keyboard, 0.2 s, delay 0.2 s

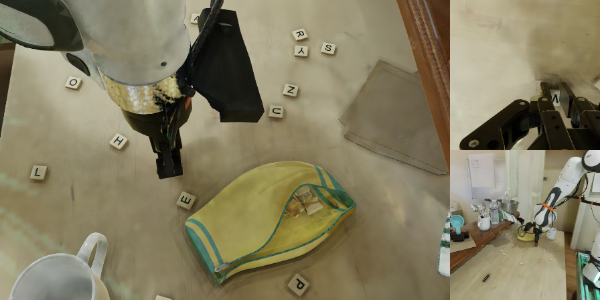R -79 549 283, 0 100 0, 19 0 -98, 17. Camera 564, -1 88 47, 100 2 0

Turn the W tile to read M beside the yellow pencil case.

> d1 f1 x17
